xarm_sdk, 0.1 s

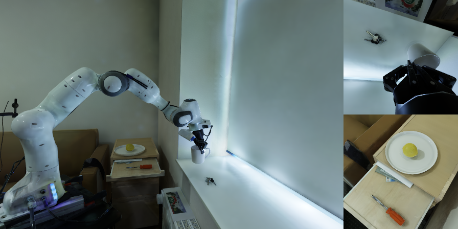R 710 -380 193, 33 -8 -94, 44 89 8, 7. Camera -214 -848 562, 79 60 -13, 61 -79 0
arm.set_servo_cartesian([710.3, -379.6, 193.3, 175.2, 19.0, 152.1])
arm.set_gripper_position(66)

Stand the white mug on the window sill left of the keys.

arm.set_servo_cartesian([724.1, -388.9, 163.9, 175.7, 17.6, 151.4])
arm.set_gripper_position(0)
